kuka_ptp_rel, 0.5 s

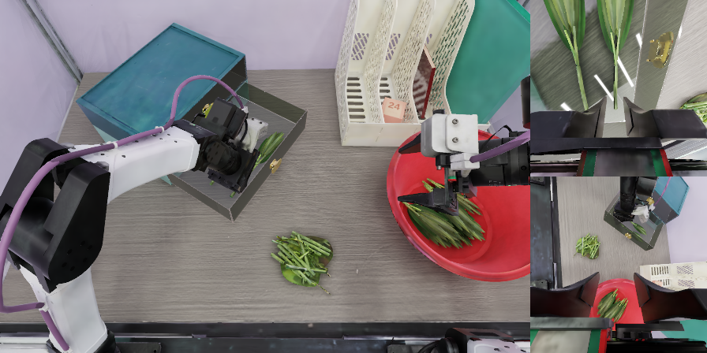R joints -2 70 76 -72 -53 -85, 249 -197 275, 26 79 -55, 94 -8 33, 71. L joints -29 115 76 -27 5 1, 367 83 29, 31 -29 -90, -53 -84 9, 30. Camera -7 4 707, 50 2 -86, 1 -100 -2

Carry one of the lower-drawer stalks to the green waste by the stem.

R: PTP_REL {A1 0.00, A2 -0.02, A3 0.00, A4 0.00, A5 0.14, A6 0.00}
R: GRIP(71.8)
L: PTP_REL {A1 -0.08, A2 0.24, A3 0.65, A4 -0.77, A5 -0.25, A6 -0.14}
L: GRIP(3.1)
